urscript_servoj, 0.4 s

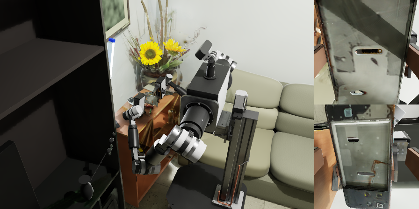R joints 115 -84 -79 -87 93 100 -154, 412 -195 140, 2 100 -4, 5 4 100, 74. L joints -117 -101 144 -93 -60 47 -50, 448 -148 137, -2 -98 -18, -4 -18 98, 69. Camera -254 1393 1252, 31 -77 -56, -93 -37 0
servoj([2.0127, -1.4661, -1.3851, -1.5256, 1.6231, 1.7523, -2.6886]) # right
rq_move(1) # right
servoj([-2.0468, -1.7689, 2.5125, -1.6186, -1.0392, 0.8248, -0.8806]) # left
rq_move(17) # left

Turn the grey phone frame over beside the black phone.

servoj([2.0156, -1.4574, -1.3966, -1.5191, 1.6469, 1.7439, -2.7084]) # right
rq_move(0) # right
servoj([-2.0403, -1.7551, 2.5280, -1.6120, -1.0900, 0.7577, -0.8463]) # left
rq_move(56) # left
